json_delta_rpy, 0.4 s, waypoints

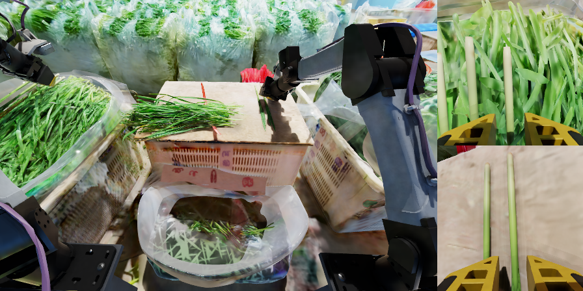R 638 -178 31, 69 25 -68, -2 -93 -36, 17. L 450 555 159, 49 -3 -87, -19 -98 -7, 18. Camera -73 -1 404, 72 2 -69, 4 -100 0

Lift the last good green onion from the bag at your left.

{"right": {"position": {"x": -24.5, "y": -2.6, "z": 62.3}, "rotation": {"roll": 0.1, "pitch": -1.4, "yaw": -0.2}, "grip": 0.19}, "left": {"position": {"x": 5.9, "y": -1.3, "z": -14.6}, "rotation": {"roll": 0.7, "pitch": 0.1, "yaw": 0.7}}}
